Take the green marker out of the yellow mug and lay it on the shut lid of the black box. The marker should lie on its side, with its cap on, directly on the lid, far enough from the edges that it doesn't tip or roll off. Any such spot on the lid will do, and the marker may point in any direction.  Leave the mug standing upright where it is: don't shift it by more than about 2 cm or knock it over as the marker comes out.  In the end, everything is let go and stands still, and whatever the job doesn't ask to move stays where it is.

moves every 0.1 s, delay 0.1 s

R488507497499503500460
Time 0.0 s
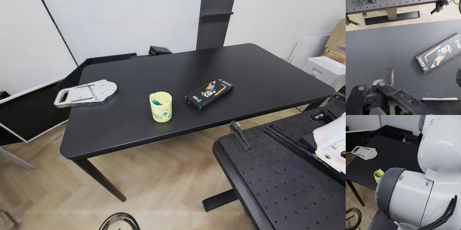C547 R592505393500598479401496484089e628432293

R476515494498505500460
R464522491498508500460
R457526489498509500460
R455527488498510500467
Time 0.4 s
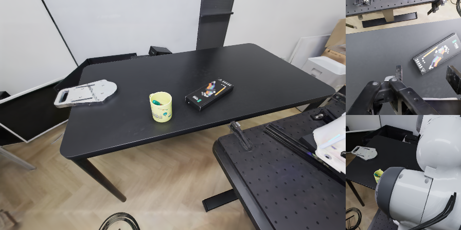C547 R587509392499597478401496488062e627432294

R465521491498509501477
R466521491498509501485
R465521491498510501495
R460524490498511501500
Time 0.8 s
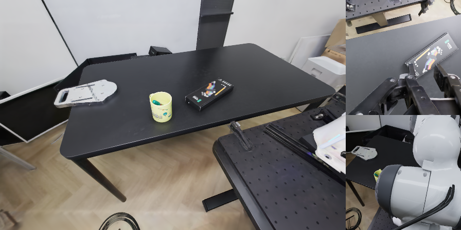C547 R575517389497597475400496497033e625432297

R466520491498509501500
R465521491498509500500
R464522491498509501500
R460524489498510501500
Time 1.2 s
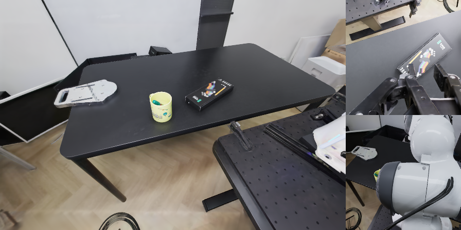C547 R565523386495596474400496505034e623431300

R467520491498508501500
R466521490498509500500
R464522490498510500500
R460524489497511501500
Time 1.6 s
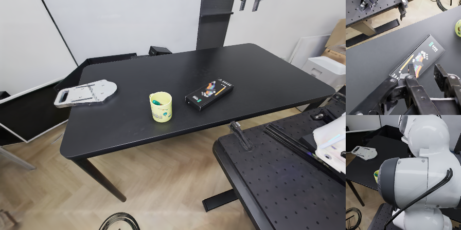C547 R556529384493596472401496511034e621431303

R467520490498509501500
R466521490498509501500
R464522490497510500500
R460525489497510500500
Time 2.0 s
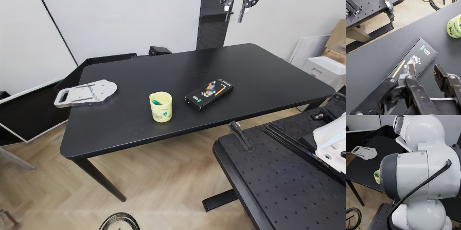C547 R545536381490595471402496520034e617431308

R467521491497509500500
R466522491497509501500
R463522491497510501500
R459524489497510501500
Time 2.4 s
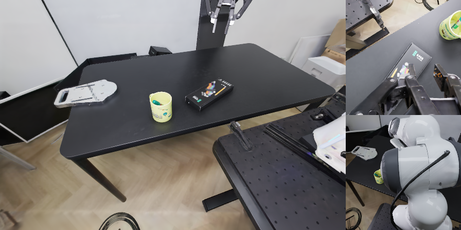C547 R535543378487595470404496528034e614432312

R466519491498509500500
R464520490497509500500
R462521491497510501500
R457523491496510501500
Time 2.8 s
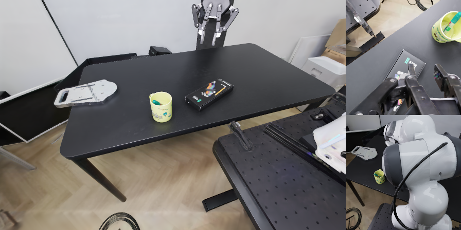C547 R527549375486594469406497534034e610432317

R464519492497509501500
R463521492496509501500
R461522492496510501500
R458525490496510501500
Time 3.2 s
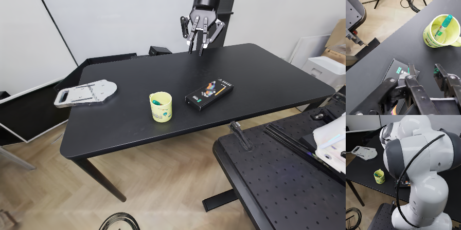C547 R518556372483593469409497541034e606434323

R464520492497509501500
R463522491497509501500
R462524491496510501500
R460526489496510501500
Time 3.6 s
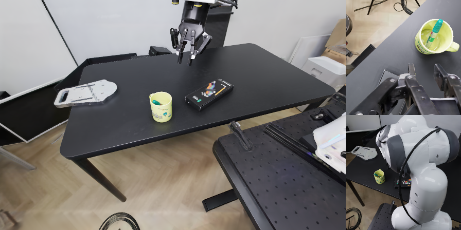C547 R509563369480593468412498548034e601437329

R465523491496509501500
R470522491496508500500
R474519493497508500500
R477517494497507501500
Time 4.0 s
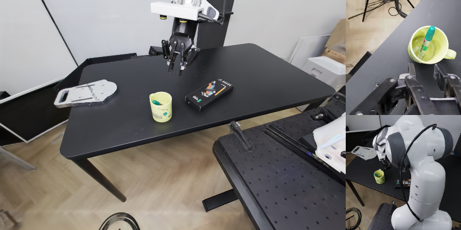C547 R501571366478592468416499554034e595440334

R479514494497506501500
R482512495498506501500
R484509496498505501500
R485507496498505501500
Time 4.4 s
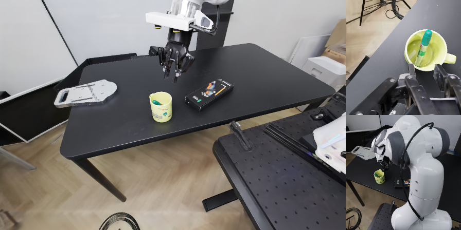C547 R497576365476592467418499558034e592443337

R486506496498504501500
R487506496498504501500
R487506496498504500500
R488504497499504500500
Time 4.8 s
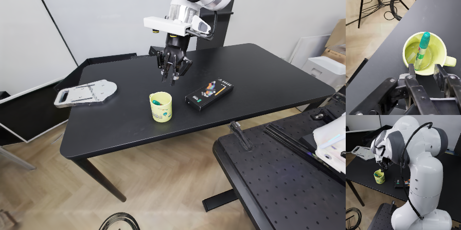C547 R495579364475591467420500560034e590444339

R489502498499504500500
R491500498499503501500
R493499499
R494499499
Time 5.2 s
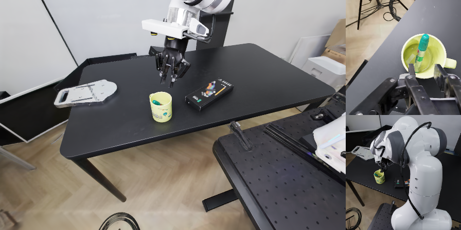C547 R494580363475591467420500561034e589445339

R494499499
R495499499
R496499499
R497500499
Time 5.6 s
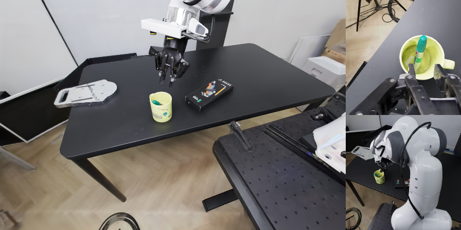C547 R493579363474591467421500562034e589445339

hold
hold
hold
hold
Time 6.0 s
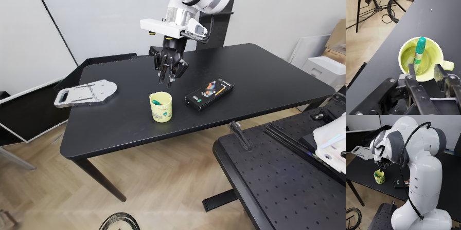C547 R493579363474591467422500562034e589445340

hold
R496509497500503500500
R491519493500506500500
R488528489500508499500
R487533487500508499500
R491526490500506499500
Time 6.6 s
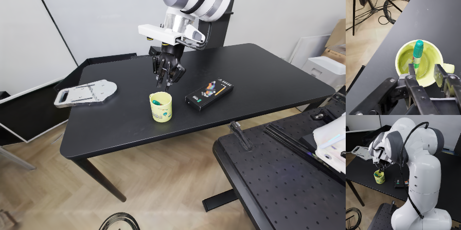C547 R490584361472591469425500567034e586447341

R493523493500503500500
R495520496
R495518497
R495514498
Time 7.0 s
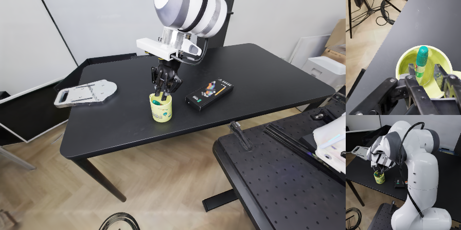C547 R488592358471591470428500570034e582451343

R495513497
R495510498
R496510498
R496509498
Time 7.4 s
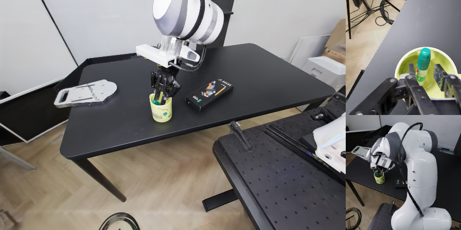C547 R487596358471591470429500570034e580454345

R497508498
R497507498
R497507498
R498505499
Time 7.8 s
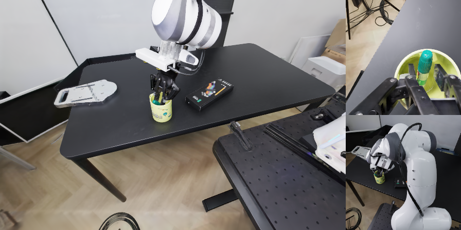C547 R486598357471591470429501570034e578455346

R499503500
hold
hold
hold
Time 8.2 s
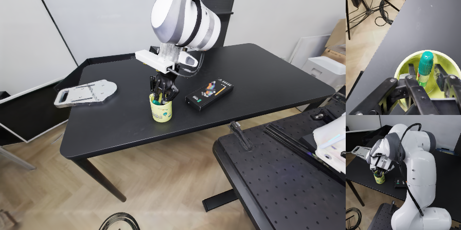C547 R485599357471591470429500570034e578456346

hold
hold
R500500500500499500467
R500500500500500500467
R500500500500500500471
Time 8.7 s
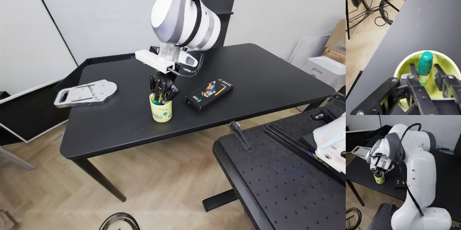C547 R485599357471591470428500570020e578456346

R500500500500500500480
R500500500500500500483
R500500500500500500483
R500500500500500500483
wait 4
R500496499
R499493499
R498481497
R496470495
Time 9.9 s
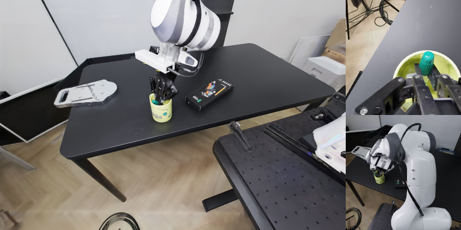C547 R485598357470591470428500570017e578455345

R496454492
R497441489
R499434489
R501432489499501497490
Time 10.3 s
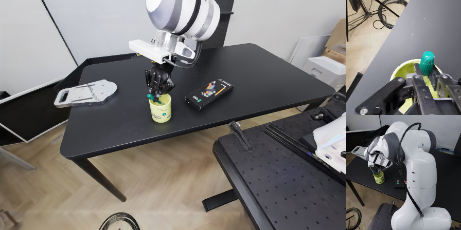C547 R481589355469590470427498569017e580452342

R505442491499502497490
R508454493500502496490
R511472496500502496490
R513486498500501496490
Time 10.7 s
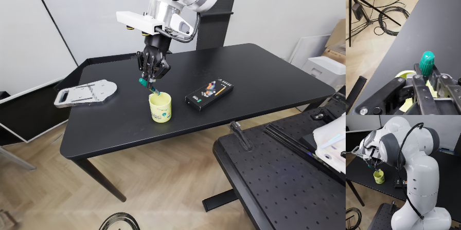C547 R478572353468589469427497569017e586445335

R514495499500501495490
R515499499500501495490
R514499499500501496490
R513499499500501496490
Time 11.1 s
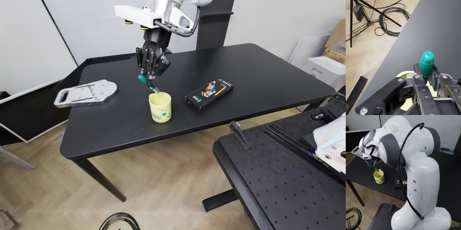C547 R478570353468589469428498569017e587444334

R512498500501501496490
R509497500501501497490
R506497500
R503498499
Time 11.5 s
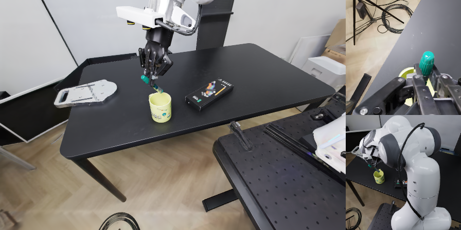C547 R481570353471591469428500570017e588443333

hold
hold
hold
R498501500
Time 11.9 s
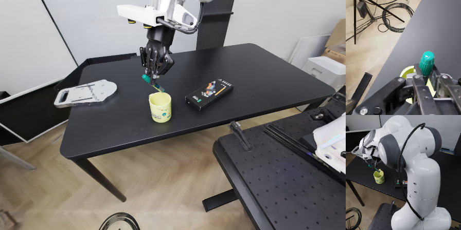C547 R482570352471591470428500570017e588442332

R498501501
R498501501
R498501501
R498501501
R498501500
R498501500
R511501508503500497490
R523501516507501493490
R535501522509502490490
R543499523510502489490
R547497522511503488490
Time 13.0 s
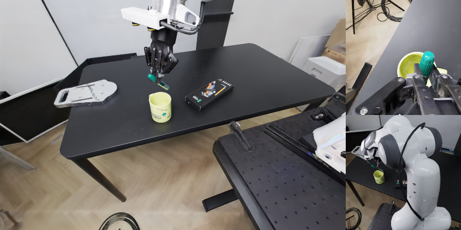C547 R487571358477594476429501570017e589442332

R538495514508502491490
R538496513509502491490
R540498515509502490490
R545500518510502488490
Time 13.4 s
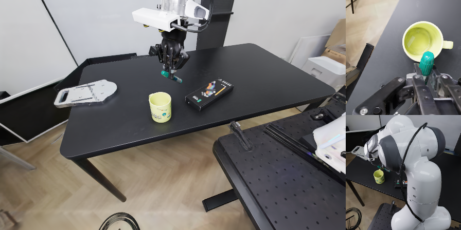C547 R498572365487598486430501572017e592440329

R537499513508502491490
R537500514508502491490
R538501515509502491490
R543503518510502489490
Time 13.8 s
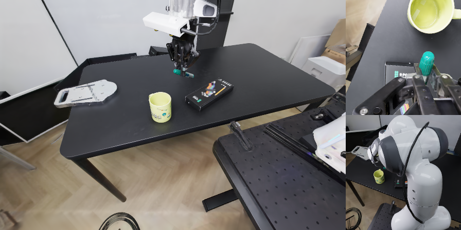C547 R509573371498600495432502573017e595438327

R534502512508502491490
R534505512508502491490
R535507513509501491490
R540510516510501489490
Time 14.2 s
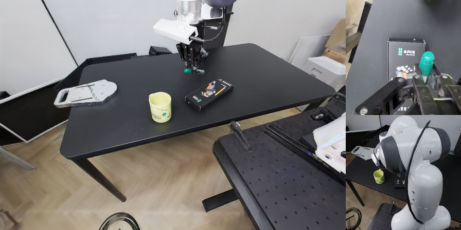C547 R520575377508600505434502575017e596438327

R532508511508501492490
R530512511508501491490
R530517512509501490490
R531522513509501489490
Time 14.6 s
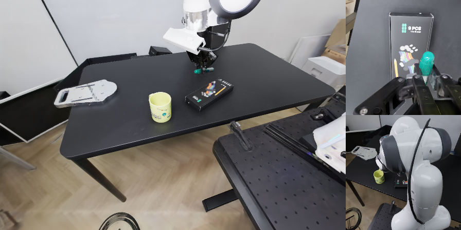C547 R530578383518597515435501576017e596438328

R524522509507501491490
R518525506505501492490
R512525504505501493490
R508524503504501494490
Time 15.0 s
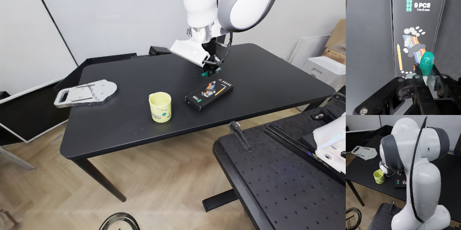C547 R539584387528593523437500577017e594439330

R505522502504500495490
R503519502503500495490
R501516503503500496490
R499514503502500496490
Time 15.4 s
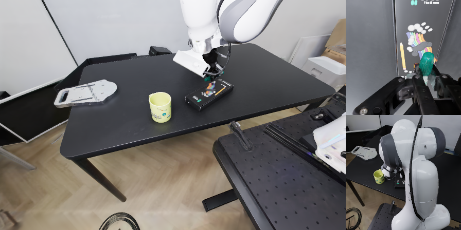C547 R542589388533591527438499578017e590442332

R498513503502499497490
R498513502501499497490
R499513502501499497490
R498511501501499497490
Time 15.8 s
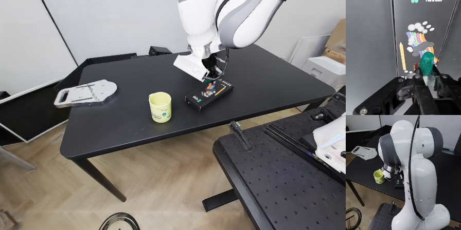C547 R543592389536589529438499579017e587443333

R497508501
R496506500
R496504499
R496504499
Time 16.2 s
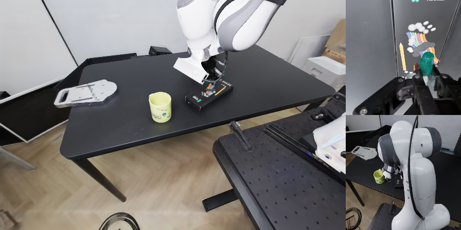C547 R544593390537588530438499579017e586444334

R496504499
R496504499
R497503499
R498502499
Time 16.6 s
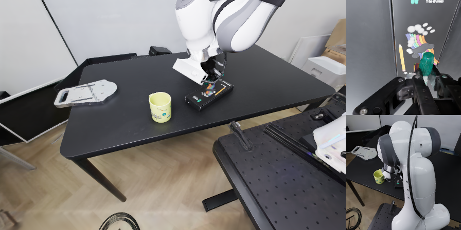C547 R543594389537588530438499578017e585445334

hold
hold
hold
hold
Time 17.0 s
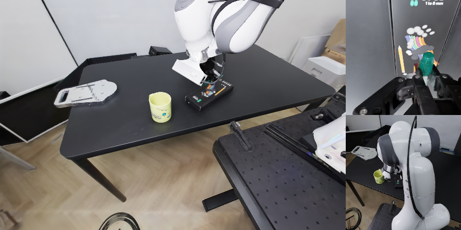C547 R542594389537588530437500578017e584446335

R500509500
R500518501
R500521501
R498524501
R497523502
R496520502
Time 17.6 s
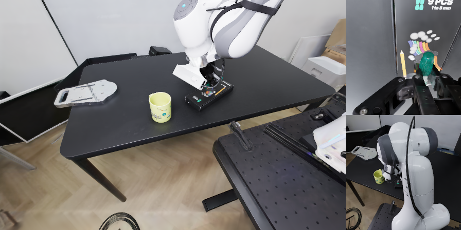C547 R543599389539587530437502577017e582448336

R496517502500501503490
R496515503500501503490
R497513503500501503490
R497511503501501503490
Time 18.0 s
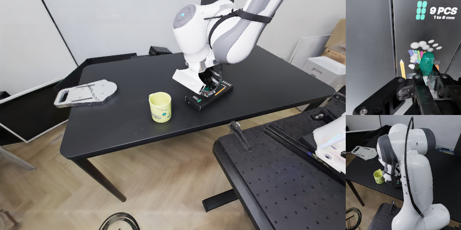C547 R543603389539587530437502578017e579450338

R497510502501501503490
R497509502501501503490
R497508501500501503490e493503496
R498507501500501503490e493503495
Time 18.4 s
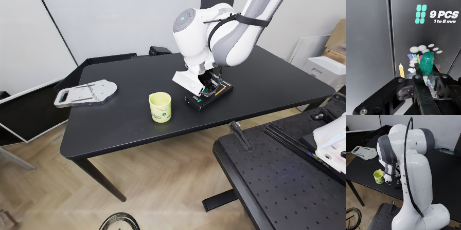C547 R543605389539587530437502578017e578451339

R498506501
R498505499499501503514
R498504498499502503513
R498503498499502503525
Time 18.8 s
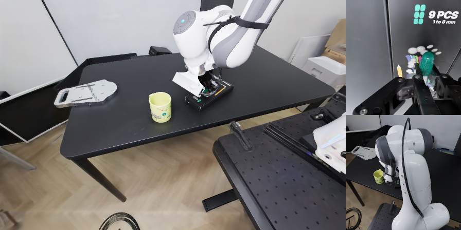C547 R543606390539587531436501577021e577452338

R498502498499502503517
R499502497499502502509
R500502497
R501501497
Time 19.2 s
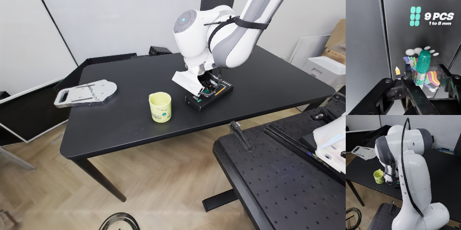C547 R542606390537588530437500578042e577452338

R501501498
R502500498
hold
hold
hold
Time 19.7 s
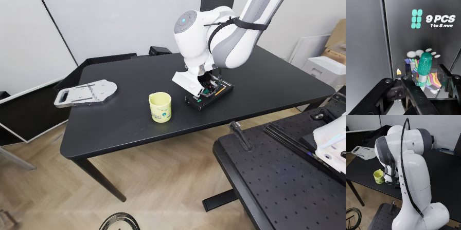C547 R542607390537588530438500578042e576452338

hold
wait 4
R500488500500500500540
R500478500500500500540
R500456500500500500540
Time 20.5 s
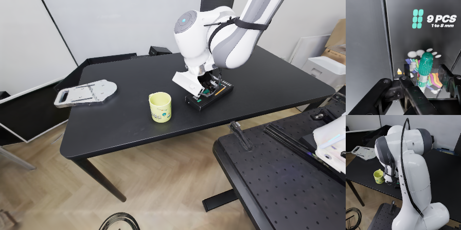C547 R542606390537588529438500579050e577451337

R502437500500499499534
R504428499500499499525
R505427496500499499517
R507448495500499498508
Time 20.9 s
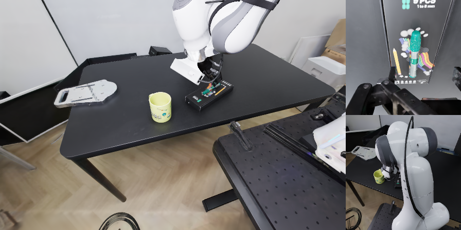C547 R540592391536588530439499579085e584445333

R509469495
R509487495499499497500
R508496497498499497500
R506498498499499497500
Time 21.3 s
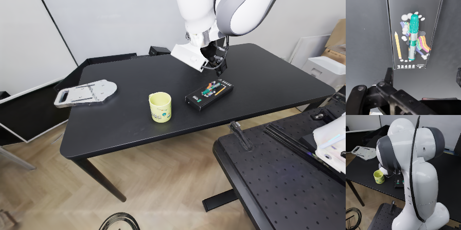C547 R541582390535588530438498578089e591440328

R504497499
R502497500
R501497501
R500497502
